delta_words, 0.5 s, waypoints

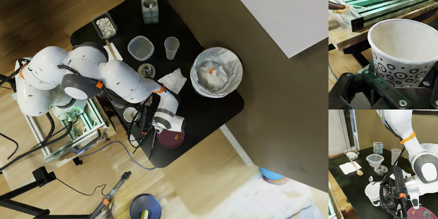R -179 980 88, -85 49 20, 17 -10 98, 75. Camera 1104, 2 99 12, 100 -2 0

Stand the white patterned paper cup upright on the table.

R right 2 down 3 near 9 tipnear 4 ccw 1 tipleft 7 close 1
